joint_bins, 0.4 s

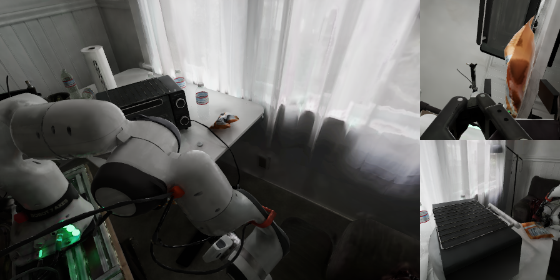R joints -46 80 -4 -77 43 54 90, 335 -130 14, -11 95 30, 17 31 -93, 59. Camera 168 -574 640, 41 65 -63, 81 -58 -7

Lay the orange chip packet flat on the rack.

129 127 128 126 128 129 128 169
